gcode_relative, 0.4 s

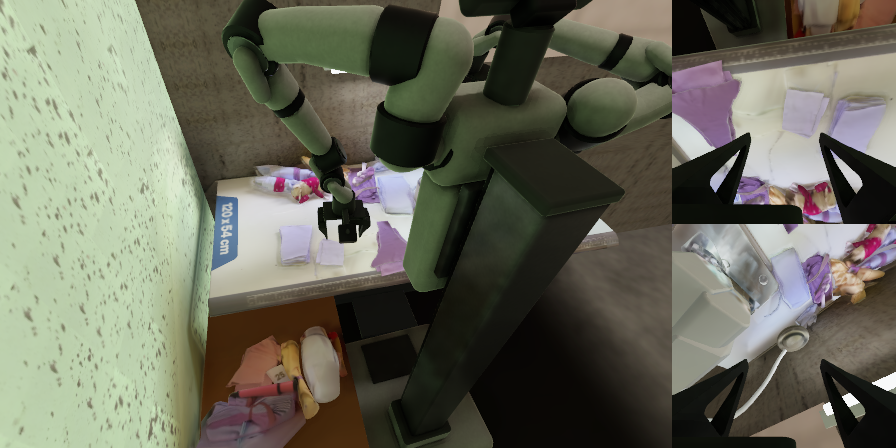R 355 -169 352, 28 3 -96, 63 75 21, 89. L 190 175 82, -2 0 -100, 17 99 0, 85. Camera -414 352 741, 69 -18 -70, -25 -97 0

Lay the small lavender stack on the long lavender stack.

T2 G91 G1 X7.5 Y22.2 Z-25.1 A0.1 B-0.5 C-9.4 S90.0
